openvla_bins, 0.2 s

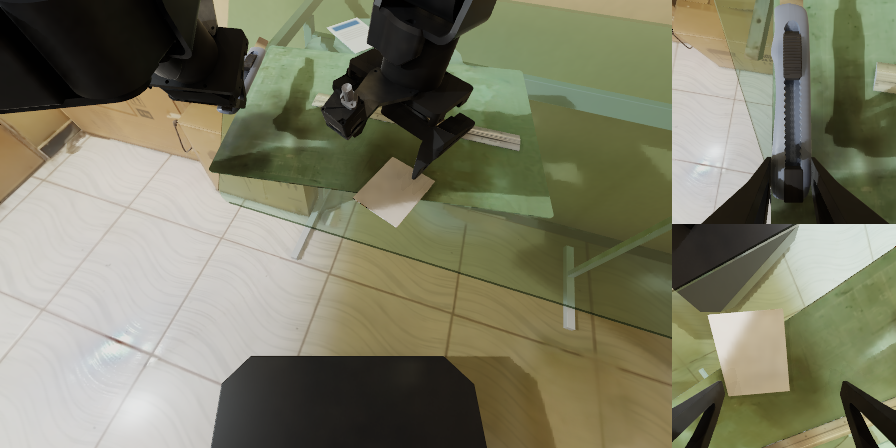R 61 -90 350, -10 54 83, -71 -62 32, 89. L -138 -163 387, 8 5 100, 99 14 -8, 29. Base. Camera 312, 0 -50 -87

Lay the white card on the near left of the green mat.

132 133 125 132 131 122 230 128 128 128 128 128 128 0 128 128 128
